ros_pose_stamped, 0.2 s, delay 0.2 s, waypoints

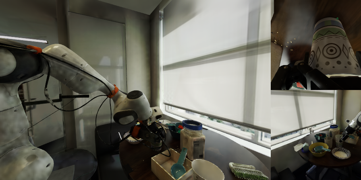R 581 29 73, 52 25 -82, -44 90 0, 82. Camera 213 -458 400, 44 90 -6, 90 -44 -2
pose: {position: {x: 0.5807, y: 0.0289, z: 0.0728}, orientation: {x: -0.214, y: 0.930, z: 0.066, w: 0.293}}
gripper: {position: 0.0818}

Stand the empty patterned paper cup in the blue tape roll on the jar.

pose: {position: {x: 0.5807, y: 0.0289, z: 0.1228}, orientation: {x: -0.207, y: 0.932, z: 0.066, w: 0.289}}
gripper: {position: 0.0825}
